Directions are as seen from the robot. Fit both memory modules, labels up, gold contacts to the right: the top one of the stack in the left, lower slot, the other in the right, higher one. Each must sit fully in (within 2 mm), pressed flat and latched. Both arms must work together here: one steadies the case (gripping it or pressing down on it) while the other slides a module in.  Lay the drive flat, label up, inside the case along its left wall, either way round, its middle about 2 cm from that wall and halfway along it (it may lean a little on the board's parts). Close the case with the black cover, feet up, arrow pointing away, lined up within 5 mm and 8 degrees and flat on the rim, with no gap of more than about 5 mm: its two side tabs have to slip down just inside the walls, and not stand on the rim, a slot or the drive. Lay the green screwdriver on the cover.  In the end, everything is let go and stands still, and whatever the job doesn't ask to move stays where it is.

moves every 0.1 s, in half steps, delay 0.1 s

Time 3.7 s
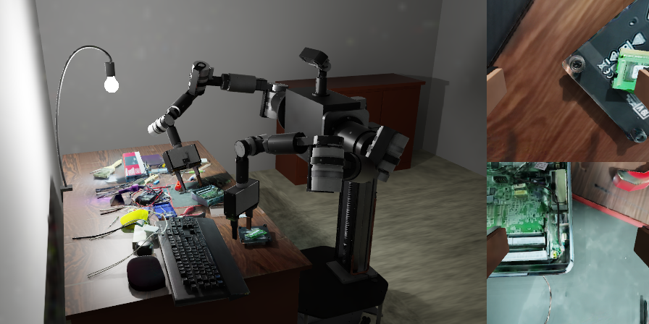C520 R448691697537582456424500435075e445607806 L498694605500600500558500582074e555597547

hold
hold
hold
R501504498500498500460 L500504500500498500460
R501508496500498500460 L501510503500498500460
R504508495498498499460 L501512503500498500472
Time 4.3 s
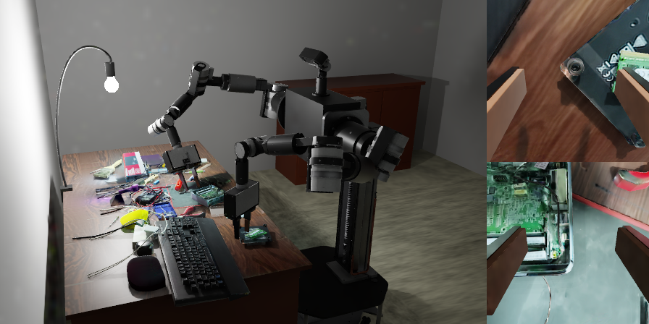C520 R448692696537582457424500435039e444608806 L498695605500600500557500582039e554598548

R503506497500498500472 L502510501500498500485
R501506498500500500490 L502508501500500500494
R501506498e497516503 L501506503
R501506498e497518503 L501506503e498518493
R501504498 L500506500e498522493
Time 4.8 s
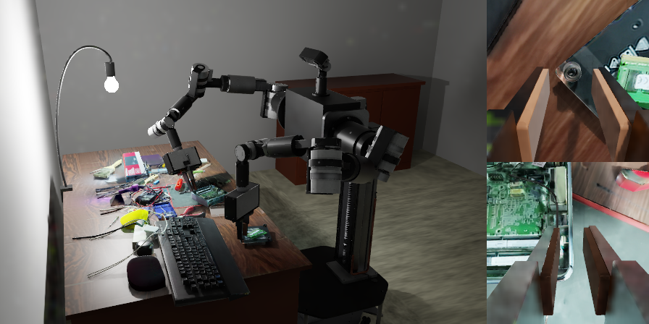C520 R449693696538582457425500434013e444610806 L498697606500600500557500582024e553599547

R500504500 L500506500
R500506500 L500506500
R500506500 L500506500
R500504500 L502504501
R500504500 L502504501
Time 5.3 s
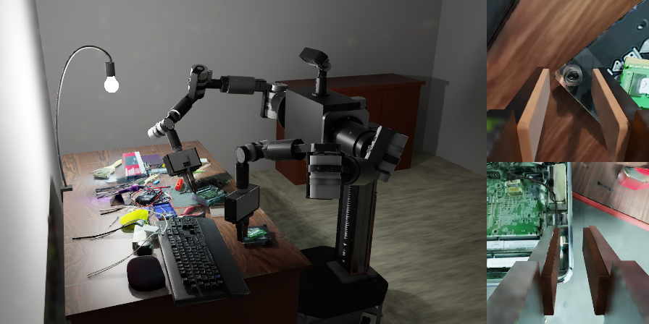C520 R449694696538582457425500434013e444611806 L498698606500600500557500582024e553602546

R500504500 L500504500
R500506500 L500504500e499518496
R500506500 L500504500e500520494
R500504500 L499506502
R500504500 L500506500
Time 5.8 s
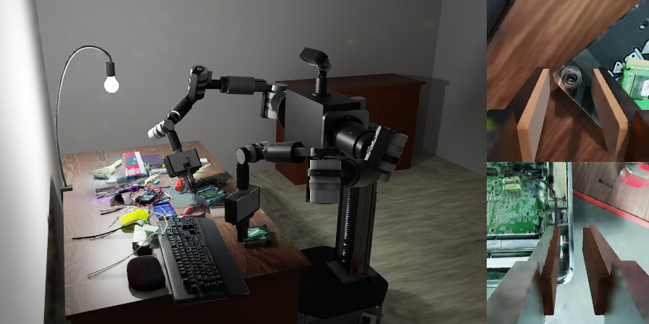C520 R449695696538582457425500434013e444612806 L498700606500600500557500582024e553605546

R497506501 L500506500
R499506502 L500504500
hold
R500500500500498500487
R500500500500498500487 Le501512496
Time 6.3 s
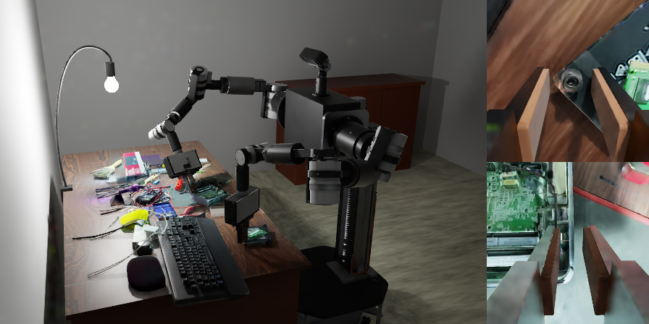C520 R449696696538582457425500434003e444612805 L498700606500600500557500582024e553605546

Le501512496
hold
hold
hold
hold
hold
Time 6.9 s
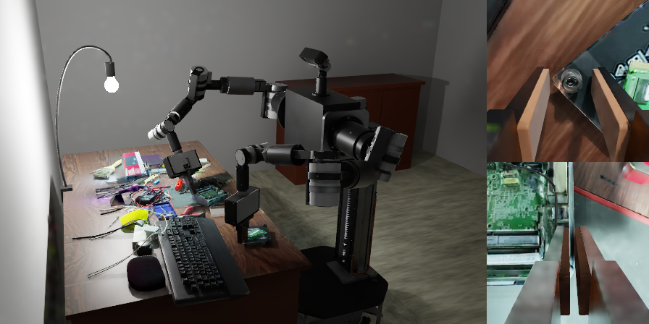C520 R449696696538582457425500434003e444612805 L498700606500600500557500582024e553606545

hold
hold
L500500500500498500476
L500500500500498500476
L500500500500500500490
L500500500500500500490
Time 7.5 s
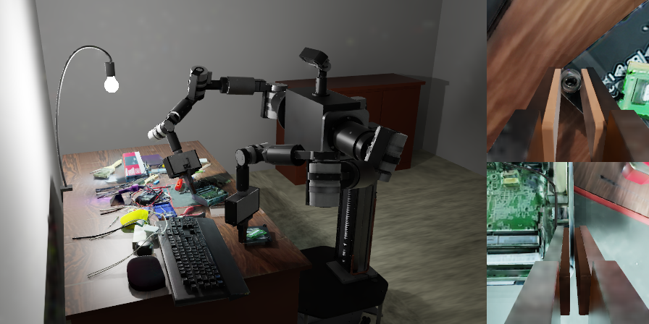C520 R449696696538582457425500434003e444613805 L498700606500600500556500583011e552607546

L500500500500500500490
L490500503500512500490
L482500508500524500490
L481502510500528500490
L480502510500528500490
L480500510500526500490
L480500508500526500490
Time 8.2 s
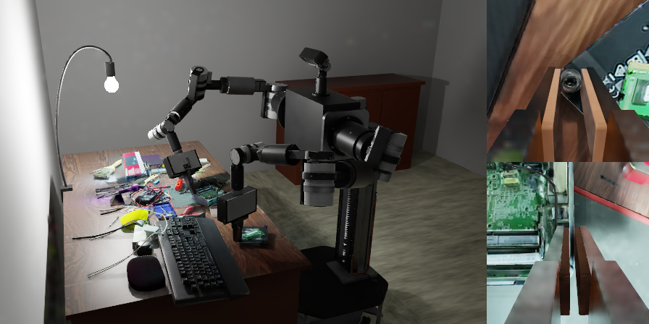C520 R449696696538582457425500434003e444613805 L493700608500600500575500566011e549607549

L480500508500528500490
L481500510500528500490
L489500507500514500514
L497500501500502500513e498510499
Le501510498
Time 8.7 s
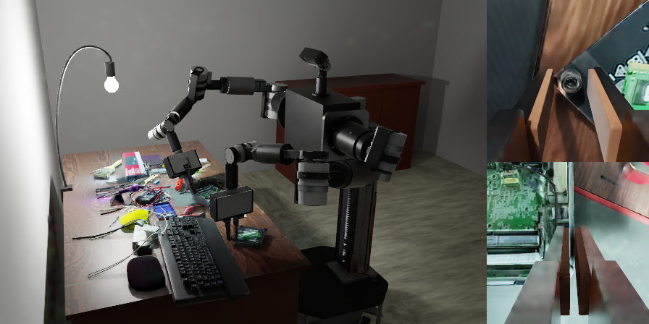C520 R449696696538582457425500434003e444613805 L489700610500600500586500551025e546608551

hold
hold
hold
L500486500
L500472500
L500466500
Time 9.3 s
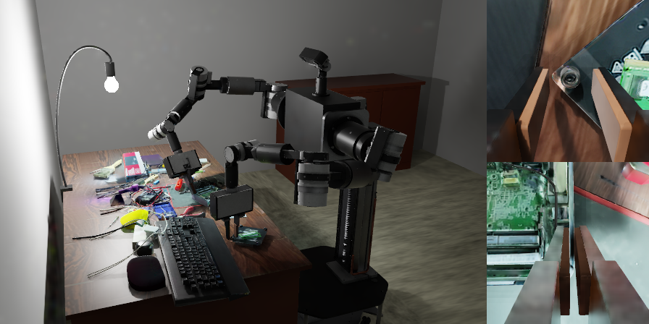C520 R449696696538582457425500434003e444613805 L489697610500600500586500551024e547608551

L500464500
L498464499500500500540
L497466501500500500540
L499482502500500500527
L500496500500500500510
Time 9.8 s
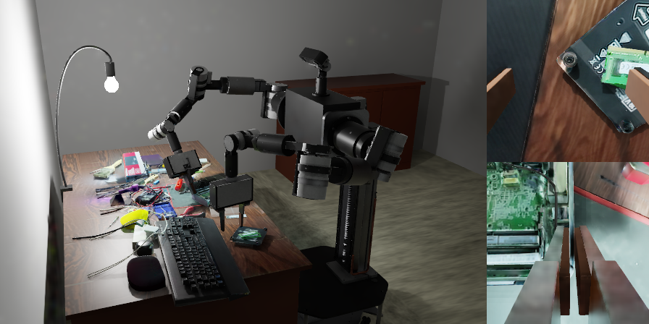C520 R449696696538582457425500434003e444613805 L489689610500600500586500552071e548604551

hold
hold
hold
L506508506508504501500e512518483
L522526523529510508500e544562444
L541536534549512518500e588606409
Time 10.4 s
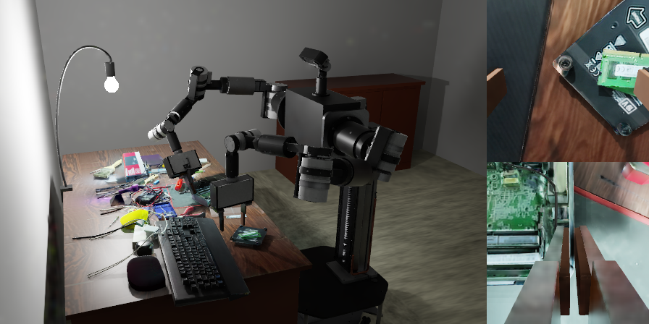C520 R449696696538582457425500434003e444613805 L491692612497599511588498548074e555611545

L554526528555512524500e626626399
L557508514549508529500e644618414
L551496501537502526500e637592439
L534494493521498518500e593552468
L513498494506498506500e538518488
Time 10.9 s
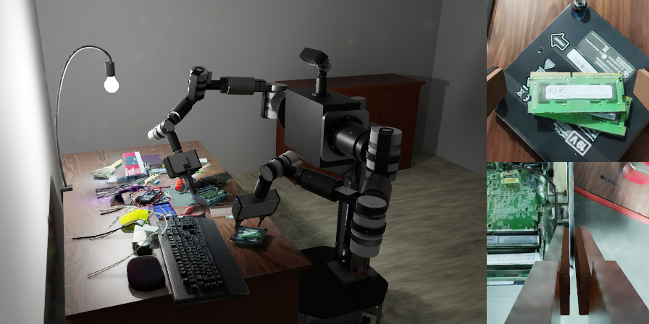C520 R449696696538582457425500434003e444613805 L502693617477585547591501541074e581634527

hold
hold
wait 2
L500504500
L502508501
L502508501
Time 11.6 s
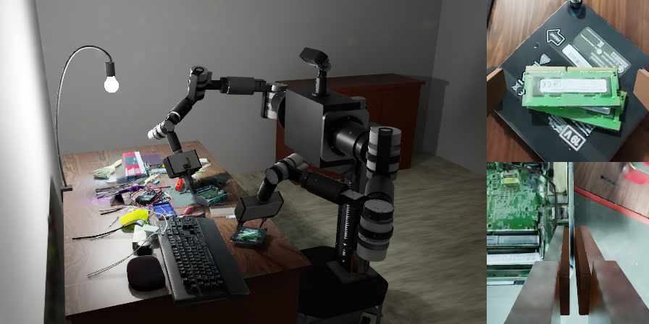C520 R449696696538582457425500434003e444613805 L503694616476584548591502542074e585637526

L501508498502502501500
L501508498e504524501
L500506500e501526503
L501506503
hold
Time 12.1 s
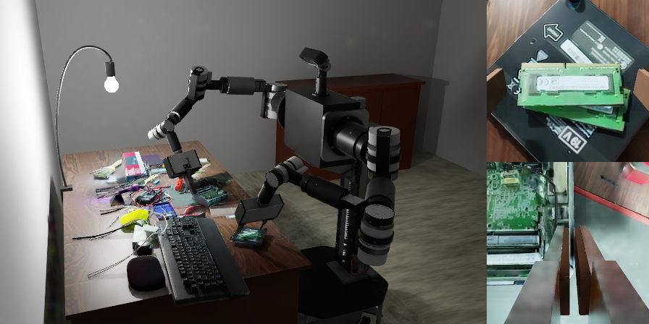C520 R449696696538582457425500434003e444613805 L504696616476584549591502541074e586640526

L500504500
L500504500
L500504500e501520503
L500506500e501524503
L502506501
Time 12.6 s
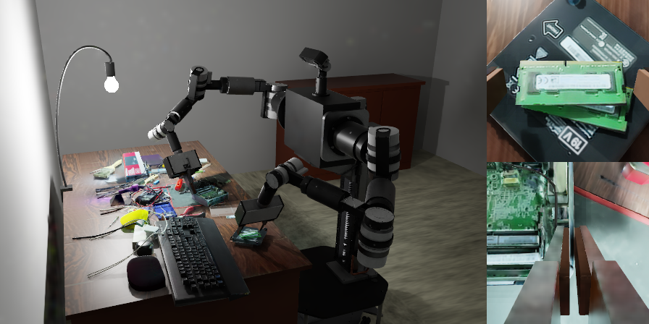C520 R449696696538582457425500434003e444613805 L504697616476584549591502541074e586643526

L500504500
L500504500
L500504500
L500506500e501520504
Le501520504
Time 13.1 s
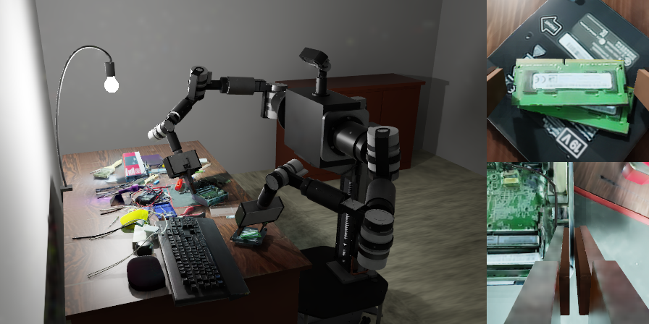C520 R449696696538582457425500434003e444613805 L504698616476584549591502541074e586644526

hold
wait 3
L500498500
L500498500500500500495
L500500500500500500495
L500500500500500500493
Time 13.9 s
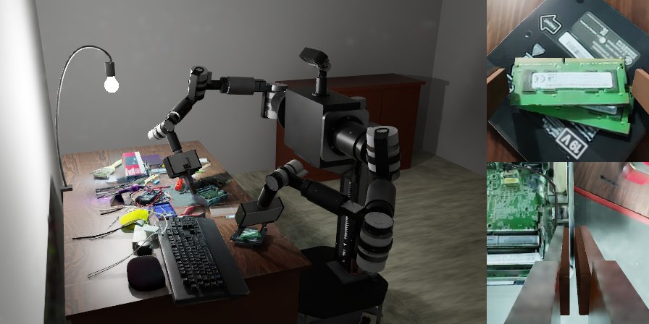C520 R449696696538582457425500434003e444613805 L504698616476584549591502541070e586646527

L500500500500500500493
L500500500500500500493
L500500500500500500493
L500500500500500500493
L500500500500500500495
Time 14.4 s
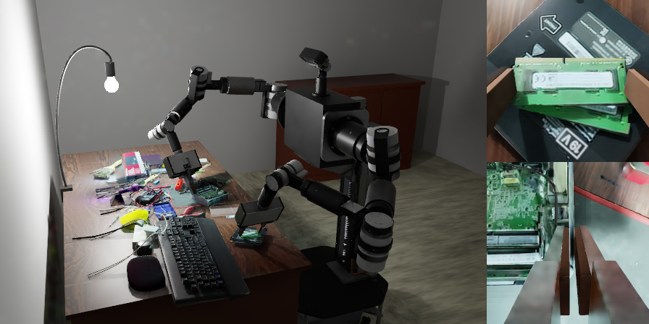C520 R449696696538582457425500434003e444613805 L504698616476584549591502541062e586646527

L500500500500500500495
L500500500500500500507
hold
hold
hold
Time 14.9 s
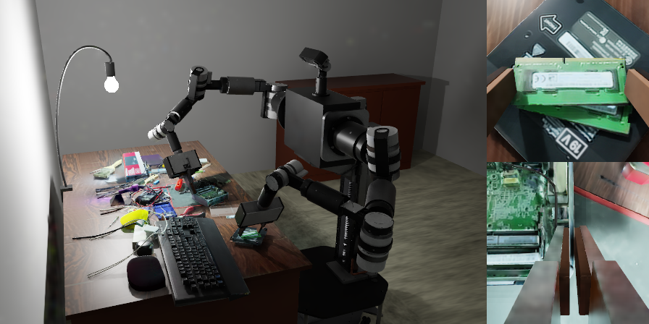C520 R449696696538582457425500434003e444613805 L504698616476584549591502541063e586646527

L500496500
L500492500
L500478500
L500466500
L498462499e493500502
L498464499e492504504
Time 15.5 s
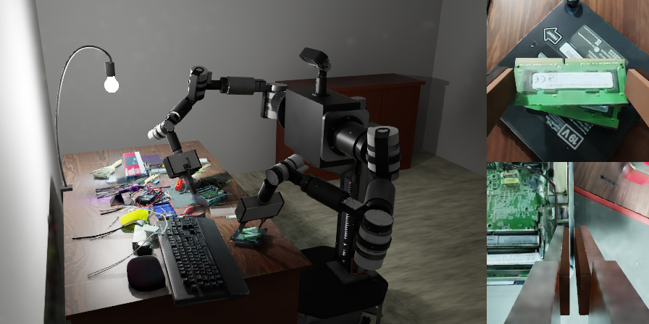C520 R449696696538582457425500434003e444613805 L504691616476584549591502541063e586644527

L499482502
L499496502
hold
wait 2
L495498507e493498502
L482496527503500497500e467492509
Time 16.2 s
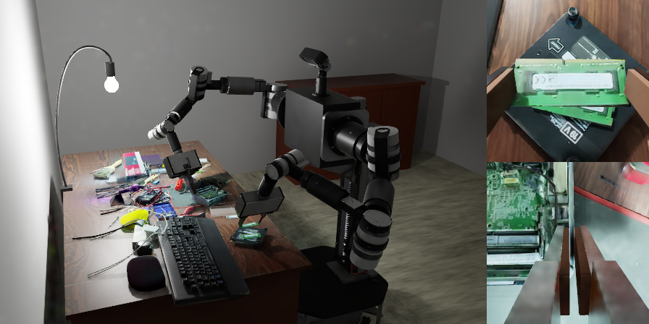C520 R449696696538582457425500434003e444613805 L503689617476584549591502541063e581644529

L466494554505500491500e437484522
L453490577506500489500e409472535
L445488599504500489500e390460552
L441488617501498485500e375446569
L439490627497498484500e369430591
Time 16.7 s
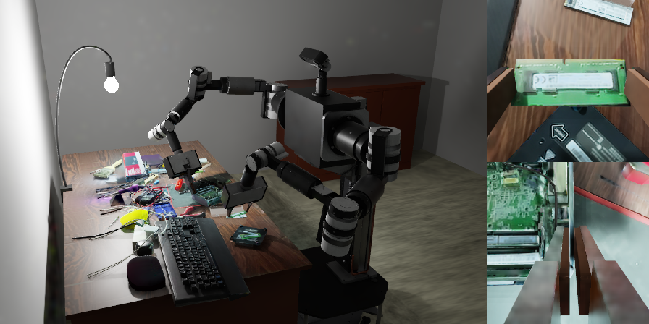C520 R449696696538582457425500434003e444613805 L490687640485584553590490542063e558634541

L443494635492496487500e373418609
L446498636487494489500e384410626
L450502631483492489500e398404642
L454506622481488493500e417402653
L458510610479486499500e440408655
